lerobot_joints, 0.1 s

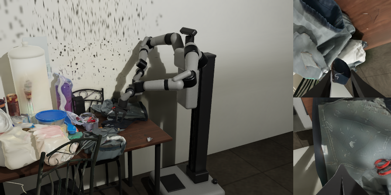R joints -66 58 -82 -127 22 66 -37, 322 -153 161, 0 0 -100, 98 -17 0, 0. L joints -44 47 -46 -96 -33 11 -70, 547 210 166, 25 1 -97, -90 38 -23, 26. Camera 911 1702 867, -32 -88 -34, -94 34 0
{"right_j1.pos": -66.0, "right_j2.pos": 57.8, "right_j3.pos": -81.9, "right_j4.pos": -127.4, "right_j5.pos": 22.2, "right_j6.pos": 65.6, "right_j7.pos": -37.3, "right_grip.pos": 0, "left_j1.pos": -44.2, "left_j2.pos": 47.2, "left_j3.pos": -46.2, "left_j4.pos": -96.5, "left_j5.pos": -33.4, "left_j6.pos": 10.5, "left_j7.pos": -70.3, "left_grip.pos": 29}

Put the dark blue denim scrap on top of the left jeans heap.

{"right_j1.pos": -66.0, "right_j2.pos": 57.8, "right_j3.pos": -81.9, "right_j4.pos": -127.4, "right_j5.pos": 22.2, "right_j6.pos": 65.6, "right_j7.pos": -37.3, "right_grip.pos": 0, "left_j1.pos": -44.6, "left_j2.pos": 36.0, "left_j3.pos": -39.9, "left_j4.pos": -81.8, "left_j5.pos": -37.5, "left_j6.pos": 11.7, "left_j7.pos": -69.5, "left_grip.pos": 26}
